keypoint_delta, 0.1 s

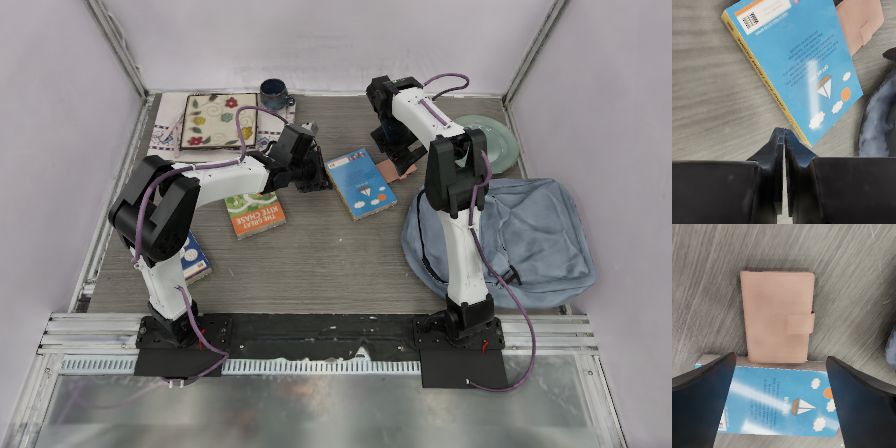R 172 803 632, 35 92 18, 49 -2 -87, 88. L -6 787 539, 49 70 52, 85 -50 -13, 0. Camera 863, 2 88 47, 100 -2 0

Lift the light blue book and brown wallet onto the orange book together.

R500510500501500501502501501 L500500500500500500500500500
